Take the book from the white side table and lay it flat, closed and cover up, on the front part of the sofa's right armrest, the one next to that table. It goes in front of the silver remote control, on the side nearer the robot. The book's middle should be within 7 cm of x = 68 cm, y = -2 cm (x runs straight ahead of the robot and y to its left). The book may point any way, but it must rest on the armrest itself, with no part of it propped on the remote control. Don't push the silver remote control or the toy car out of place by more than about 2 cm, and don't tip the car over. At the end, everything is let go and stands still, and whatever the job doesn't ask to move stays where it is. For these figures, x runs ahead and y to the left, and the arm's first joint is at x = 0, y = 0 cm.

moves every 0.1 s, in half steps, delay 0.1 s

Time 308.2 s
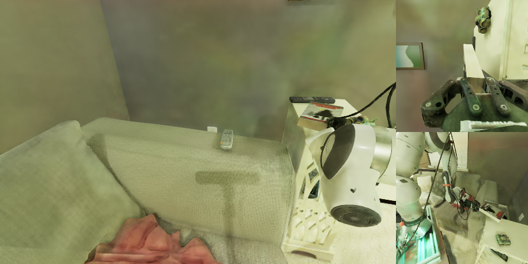C531 R598575385541501591497600500031e583459295

R398510491494500499490
R400510491494502499490
R400512491494502499490
R402514492492502499490
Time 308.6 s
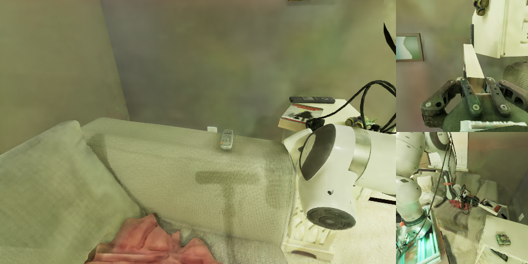C531 R582575385538503593495600499031e582459293

R400516491492502499490
R400518491492502499490
R402520492492502499490
R404534492492502497490
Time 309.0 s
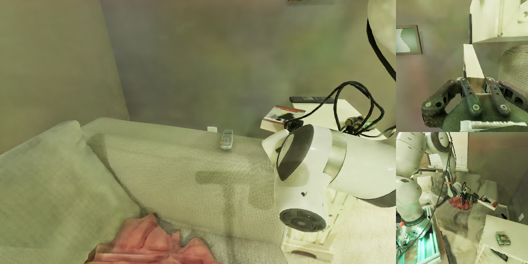C531 R567576384535505593493600497031e579462292

R408548492492502497490
R420554492492502497490
R438574492492504497490
R452590494492504497490
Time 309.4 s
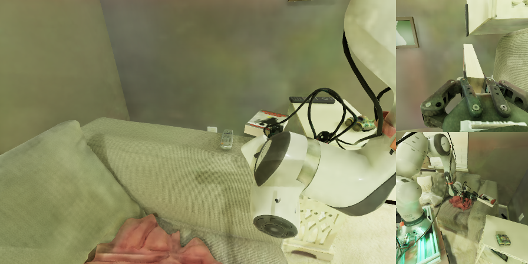C531 R555580384533506594492600496031e576467292

R467584494492506497490
R478588495494506497490
R486586496494506497490
R490582497494506497490
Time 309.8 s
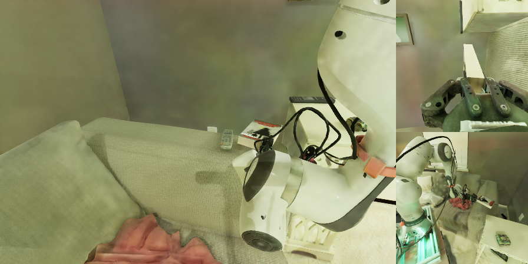C531 R551590384533507594493600495031e572476293

R493562495494506499490
R493556495494506501490
R495548495496506503490
R495544493496508503490
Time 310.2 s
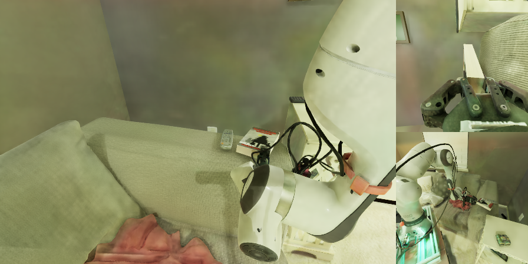C531 R550598384532506594495600495031e569484293

R497544494496508503490
R499542494494508503490
R499540494494506503490
R499538492494506503490
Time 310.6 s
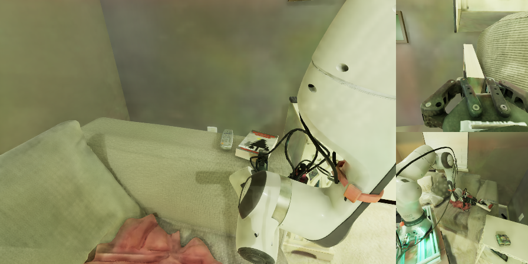C531 R550602384532506594495600495031e568488293

R499538492494508503490
R499534492494508503490
R499528494494508503490
R501524494494508503490
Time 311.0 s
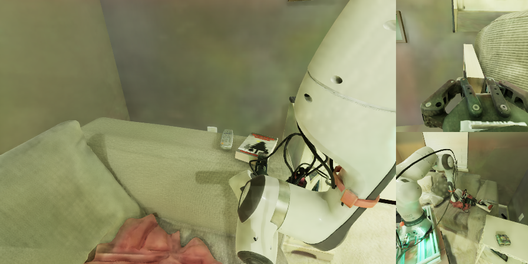C531 R550604384532506594495600495031e568490293

R501520494494508503490
R503518492494508503490
R503516492494506503490
R501514492496506503490
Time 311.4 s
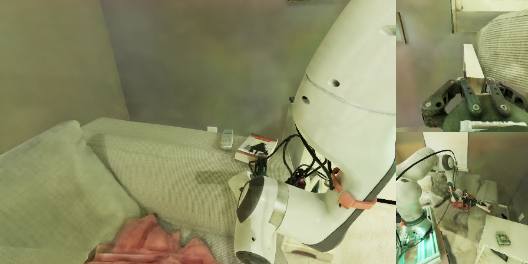C531 R550605384534507594494600495031e568491294

R501512496
R500508498
R500506500
R500506498
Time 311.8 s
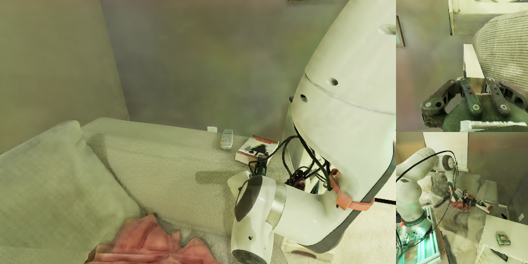C531 R550606383536508593493600494031e568491294

R500506498
R500506498
R500506498
R500506498
R500506498
R500506498
R500504498
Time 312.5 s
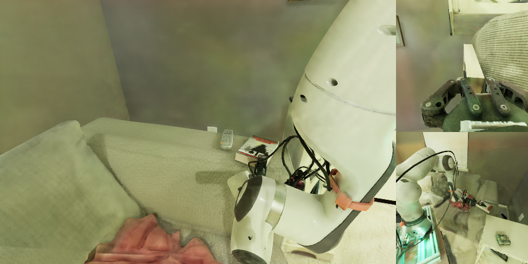C531 R550606383536508593493600494031e568491294

R500504498
R500504498498498500521
R500504498498498500521
R500504498498498500521
R500500500500500500514
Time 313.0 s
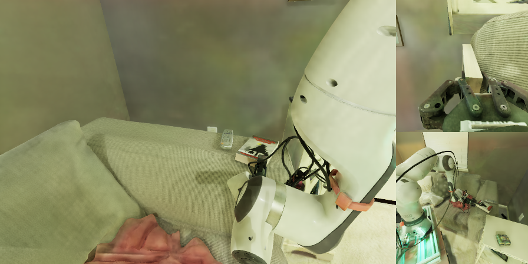C531 R550607383536509593493600493043e568491294

hold
R501500506
R503498506
R503498506
R503498506
R503498506
R503498506
R503498506
R493496479
R482494453
R473474430500500500536
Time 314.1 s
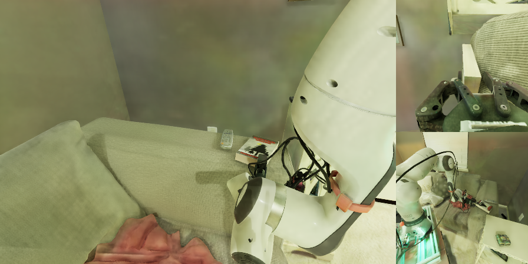C531 R549607382535509593493600493052e568491294

R465452411500500498536
R465410411504498499532
R470372416506498497522
R486384438506500497513
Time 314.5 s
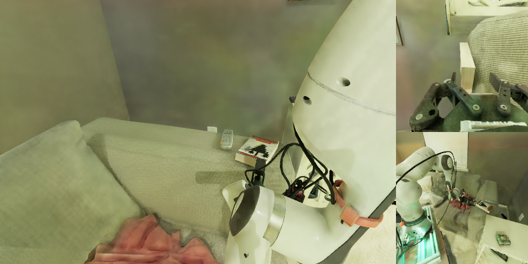C531 R545606373535511593492599491080e567489291

R499408458504500497500
R511438473503500494500
R517458480505500495500
R514466482505500495500
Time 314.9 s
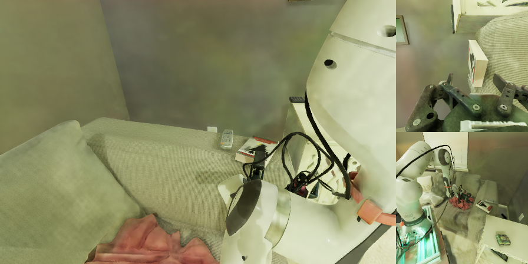C531 R542597369535511593491599491088e568481287

R510468483505500495500
R504470484
R500474486
R497482490
